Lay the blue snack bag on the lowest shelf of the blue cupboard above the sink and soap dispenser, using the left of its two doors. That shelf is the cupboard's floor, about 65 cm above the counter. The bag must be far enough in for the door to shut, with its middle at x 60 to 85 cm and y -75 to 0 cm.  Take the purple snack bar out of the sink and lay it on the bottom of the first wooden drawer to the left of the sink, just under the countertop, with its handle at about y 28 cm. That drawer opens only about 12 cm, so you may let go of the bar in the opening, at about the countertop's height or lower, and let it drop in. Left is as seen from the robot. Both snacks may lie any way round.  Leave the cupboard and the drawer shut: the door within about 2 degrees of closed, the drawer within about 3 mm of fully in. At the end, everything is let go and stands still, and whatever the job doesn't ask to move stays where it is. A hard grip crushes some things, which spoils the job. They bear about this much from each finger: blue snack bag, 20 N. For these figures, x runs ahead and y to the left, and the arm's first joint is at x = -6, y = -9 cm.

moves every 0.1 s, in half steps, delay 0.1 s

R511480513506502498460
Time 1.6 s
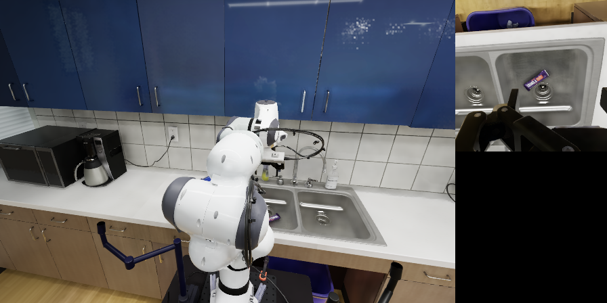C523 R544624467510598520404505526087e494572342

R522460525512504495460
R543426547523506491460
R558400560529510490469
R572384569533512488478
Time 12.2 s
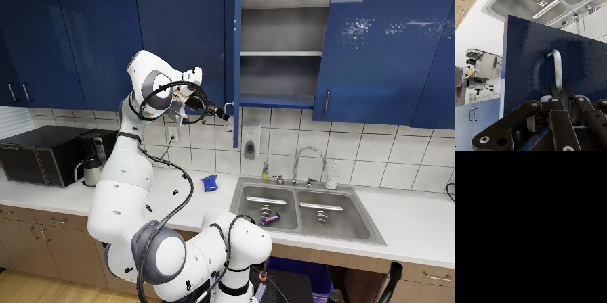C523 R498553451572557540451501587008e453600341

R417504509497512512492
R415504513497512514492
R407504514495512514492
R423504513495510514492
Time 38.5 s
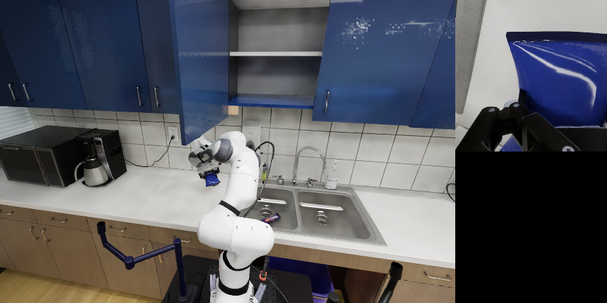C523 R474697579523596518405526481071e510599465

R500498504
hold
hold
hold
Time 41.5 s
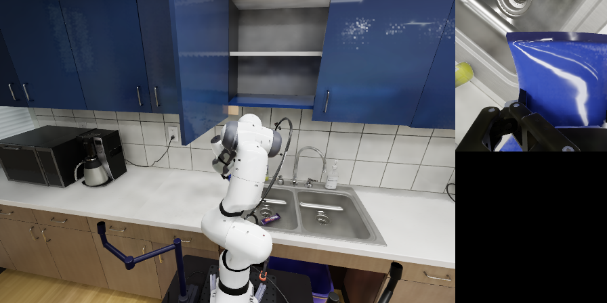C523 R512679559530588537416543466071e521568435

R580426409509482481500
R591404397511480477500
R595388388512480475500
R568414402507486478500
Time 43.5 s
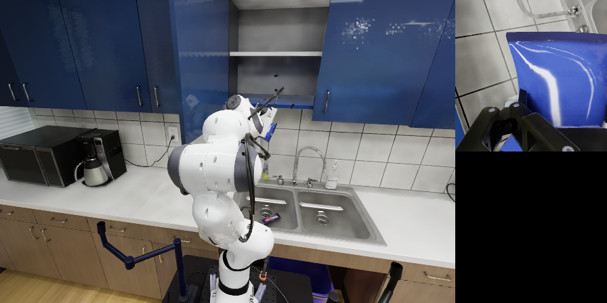C523 R546585524545554571461584462071e493559365

R510362497495478490500
R510362505493476492500
R507360514492476494500
R506360524490474493500
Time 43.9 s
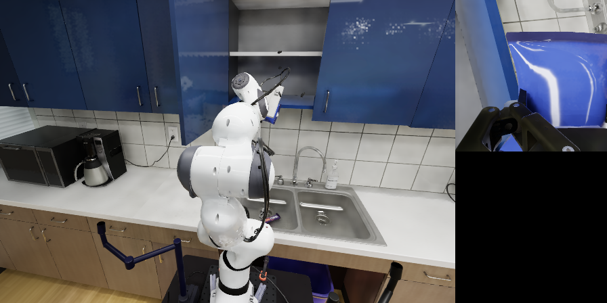C523 R549562522541551576470586459071e500560362

R509364543490474493500
R512366561490472493500
R515400583490476495500
R516430601492480496500
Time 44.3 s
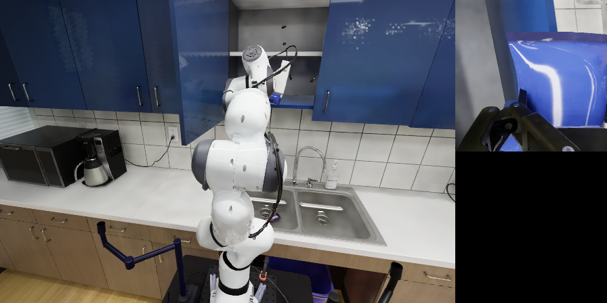C523 R552540524533551580477586455071e507558368

R517456611492484496500
R515488617492488496500
R515508615492492498500
R515524611494496498500
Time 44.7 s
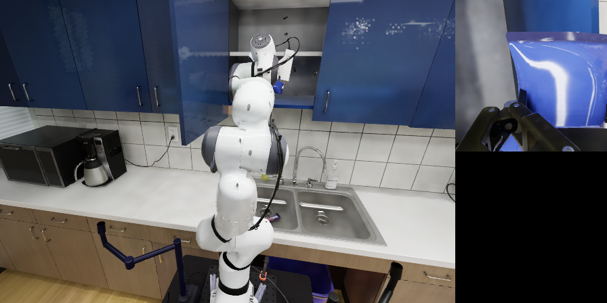C523 R555533538528552581481586452071e511555382

R511520585
R511522583
R511524585
R512528589
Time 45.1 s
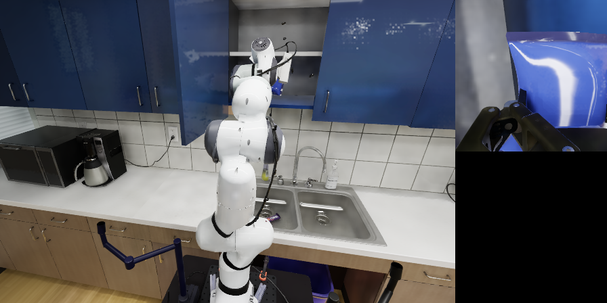C523 R557537550529553579482585450071e511554394

R511526577
R511526573
R508522563
R507520555
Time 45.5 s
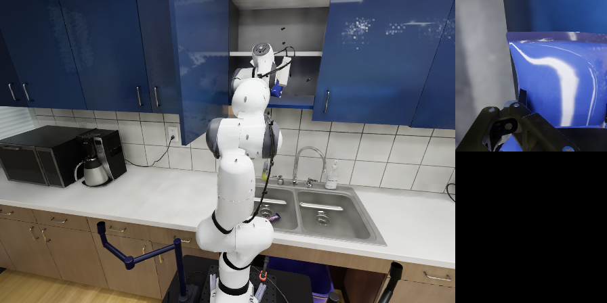C523 R559542560529554579482584450071e512555403

R505518548
R505516542
R506514536
R504512532
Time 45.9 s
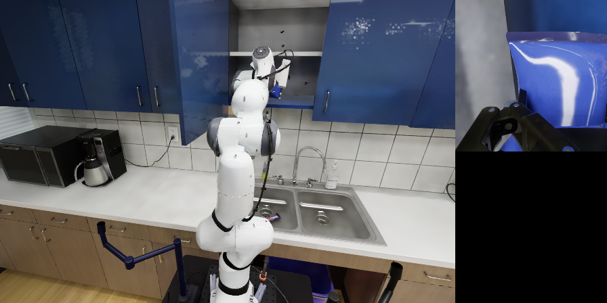C523 R560544565529554579482584450071e512555408

R504512528
R504512528
R504514526
R505512522
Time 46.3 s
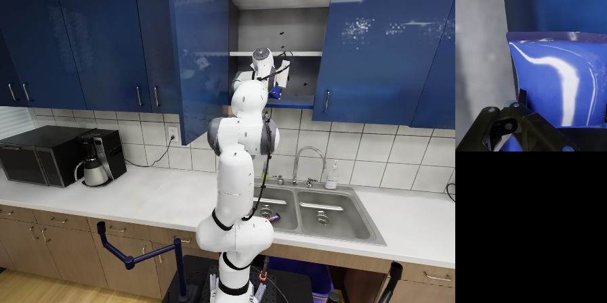C523 R560545568529553579482585450071e512556411

R505510518
R503506514
R503504510
R501504510
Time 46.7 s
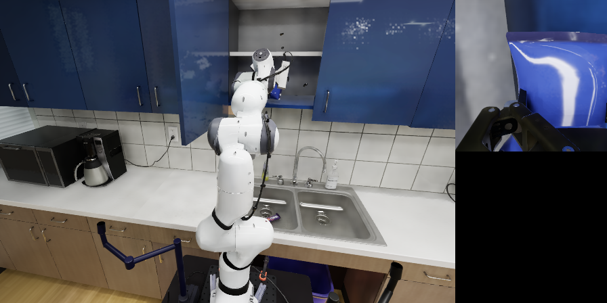C523 R561546570529553579482585450071e512556413

R501506508
R503506508
R504506506
R502502504
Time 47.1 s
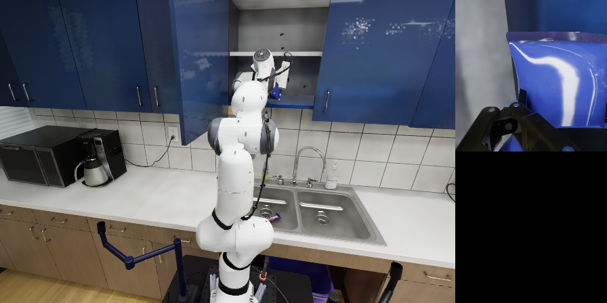C523 R561546571528553580483585450071e512557413

hold
hold
R496498498
hold
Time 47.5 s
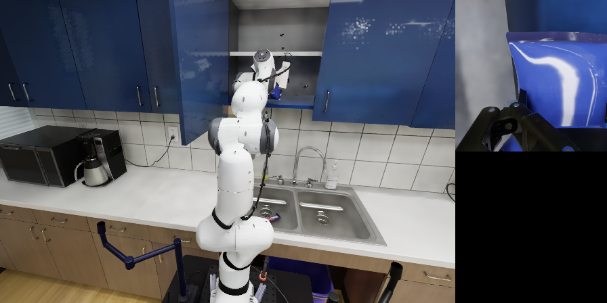C523 R561547571528553580483585450071e512557414

hold
hold
hold
R500502498500500502517
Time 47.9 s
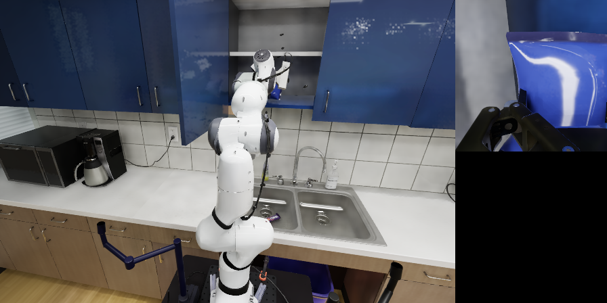C523 R561546571528553580483585450071e512557414

R500502498500500502517
R500502498500500500515
R498502498500500500506
hold
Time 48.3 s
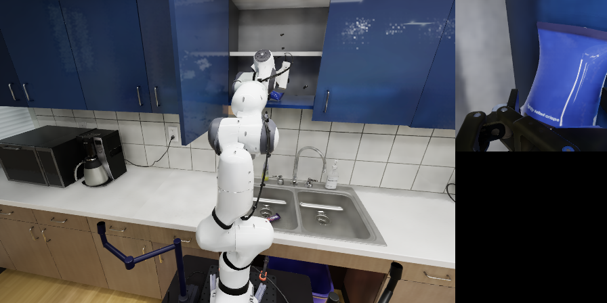C523 R561546571528553580483585450088e512557414

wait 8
R492486475
R485470453
R476460428
R470456410
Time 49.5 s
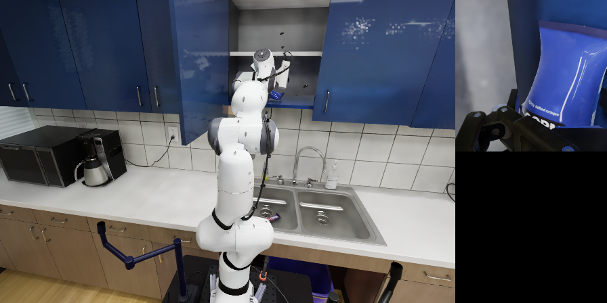C523 R560544569528552581484585451088e512556411

R464462400496502504500
R471478418494502506500
R469488418494502506500
R467494418492504505500
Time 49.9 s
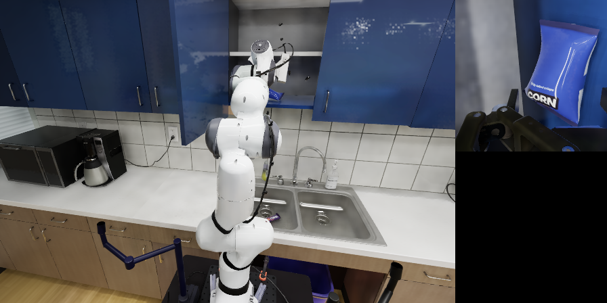C523 R556536558527552581485586451088e511554401

R463496412492504505500
R471498426494504506500
R469498420494504506500
R469502416494506506500
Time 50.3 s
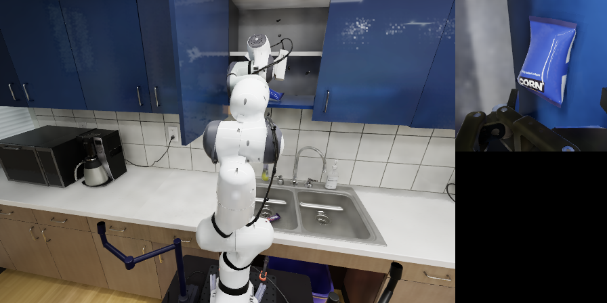C523 R551534547526554580484584449088e510554391

R466502408492506505500
R473504424494506504500
R475502420494506504500
R475504416494508506500
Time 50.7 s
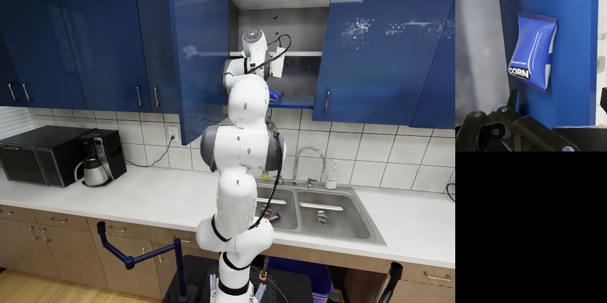C523 R545533536526556579484583447088e510554382

R474502408492508505500
R481502425494508504500
R481498421494508504500
R479500419494508504500
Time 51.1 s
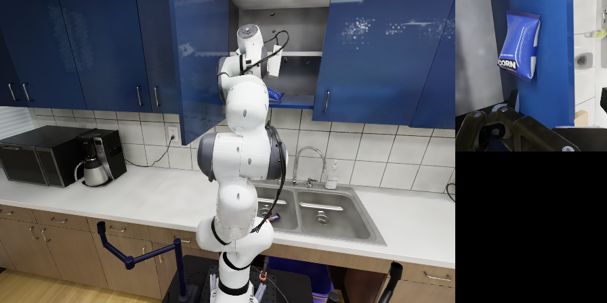C523 R539532525526558577483582445088e509556373

R476498410494508506500
R483498427496508506500
R483498423496510504500
R483498419494510504500
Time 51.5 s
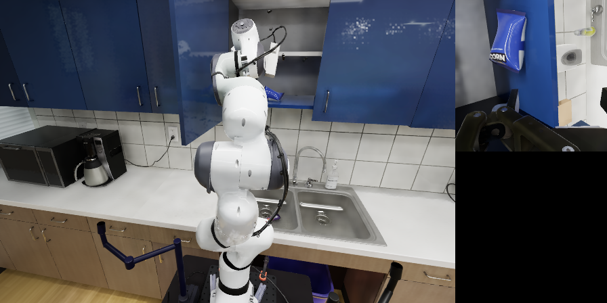C523 R534531514525560576482580443088e508558365

R479498417494510504500
R484496429494508504500
R490496435496508504500
R496498444496510504500
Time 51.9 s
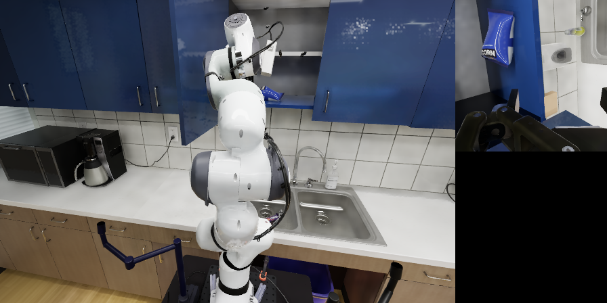C523 R529530504525562575482579441088e507561358

R497500452496510506500
R499500458496510504500
R500498466498508504500
R504498472498508504500
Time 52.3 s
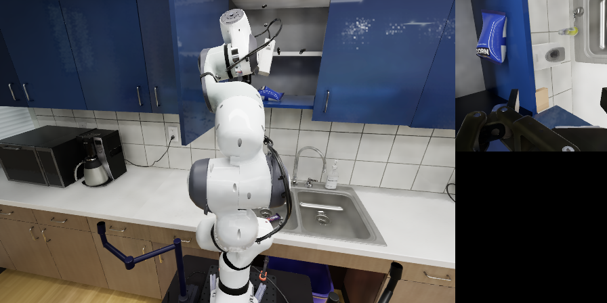C523 R526530497526563573481578440088e506563354

R506498474498508504500
R506498476498508504500
R506498476498508504500
R505498478498508504500
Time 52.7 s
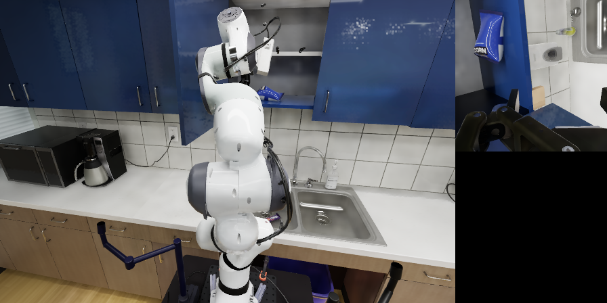C523 R525529493526563573481578440088e506564352

R507498482498508504500
R509498487498508504500
R512498493498508504500
R512498495498508504500
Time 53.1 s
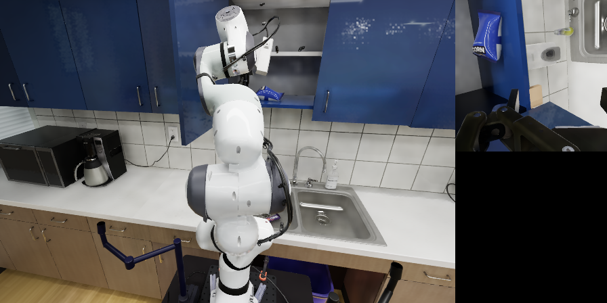C523 R524529491526564573481577439088e506565351

R514498497500508504500
R514498497500508504500
R512496497500506504500
R510496499
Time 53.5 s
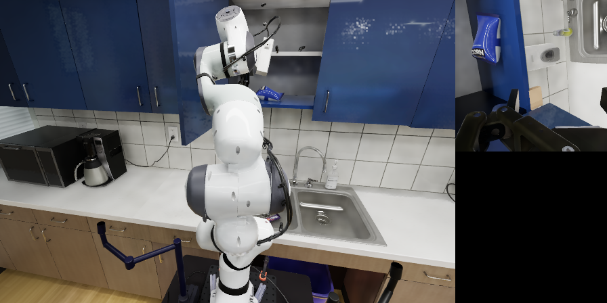C523 R524530491526564572479577440088e505565351

R506494500
R504494500
R502494502
R502496504
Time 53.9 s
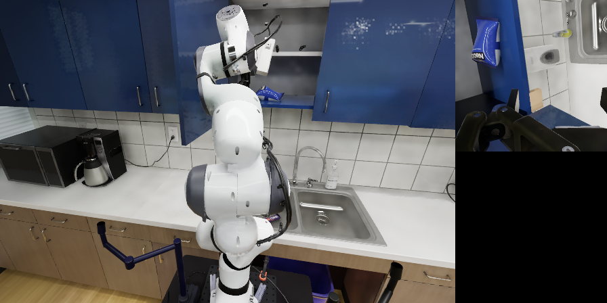C523 R525529490527564572477577440088e505565351

R500498504
R500500506
R498500504
hold
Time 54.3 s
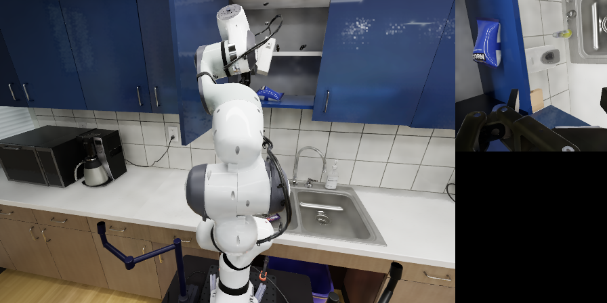C523 R525529491527564572477577440088e505565351

hold
hold
hold
hold
R481502477498502500460
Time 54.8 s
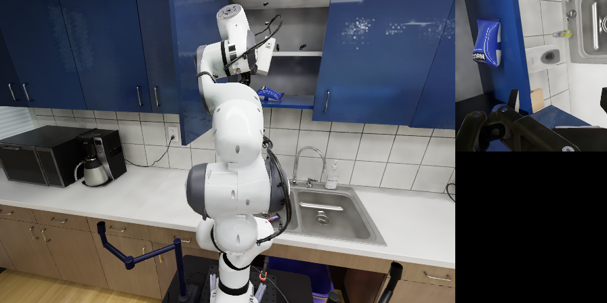C523 R525529491527564572477577440088e505564352

R467502454498502500460
R450500433498504500460
R439498418500506500460
R436500410500508502460
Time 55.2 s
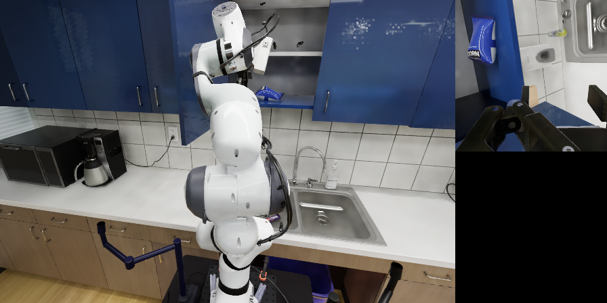C523 R521529486527566570477575438061e505566350

R453502427500506502460
R454504431500506502460
R454506431500506502463
R447508426498508502472
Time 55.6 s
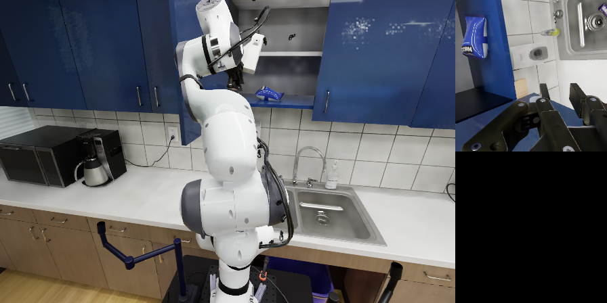C523 R513528475528566569475575438024e503569344

R454506441500506502481
R450506437500506502490
R448506435500506502500
R441508426498506504500
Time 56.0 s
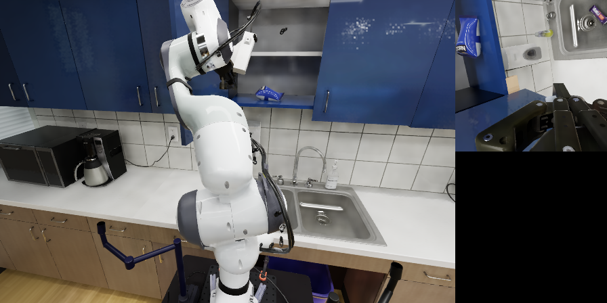C523 R506528465530567568474574438000e502572341

R450506441500506504500
R448506441500506502500
R444506438500508502500
R436508432498508504500
